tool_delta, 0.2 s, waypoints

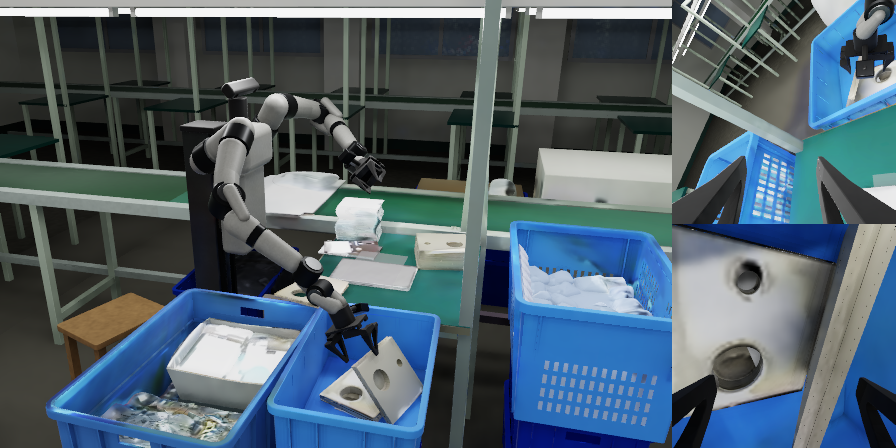R 62 830 1302, 42 88 -20, 80 -47 -37, 89. L 113 508 1735, 17 22 -96, -65 75 5, 45. Camera 812, 0 34 94, 100 0 0

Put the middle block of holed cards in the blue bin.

R500497488502500500494 L500500500500500500501
